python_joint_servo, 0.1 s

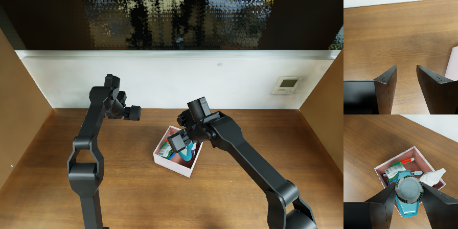R joints 28 90 89 -51 -2 -4, 361 -42 269, 52 33 -79, 54 -84 0, 28. L joints 0 122 124 -68 3 5, 499 235 218, 41 -4 -91, -10 -99 0, 27. Camera -48 12 826, 68 0 -73, 0 -100 0
right.servo_j([0.497, 1.576, 1.554, -0.892, -0.039, -0.062])
right.gripper.move(0.028)
left.servo_j([0.001, 2.131, 2.171, -1.191, 0.045, 0.092])
left.gripper.move(0.027)

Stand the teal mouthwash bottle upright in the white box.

right.servo_j([0.498, 1.575, 1.477, -0.811, -0.035, -0.062])
right.gripper.move(0.000)
left.gripper.move(0.028)
